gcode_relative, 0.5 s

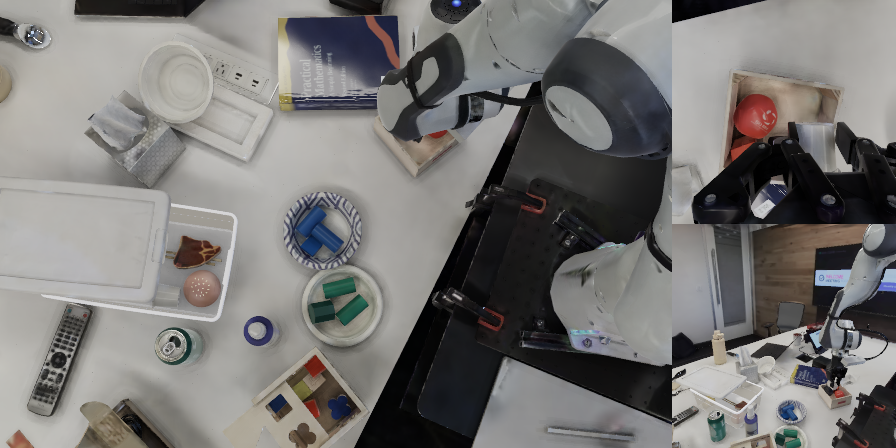R 359 -187 117, -7 14 -99, 34 93 11, 40. Camera 355 257 1264, 7 -19 -98, -93 -38 0

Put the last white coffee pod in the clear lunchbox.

G91 G1 X37.9 Y50.0 Z11.6 A-0.7 B-1.5 C4.5 S0.1
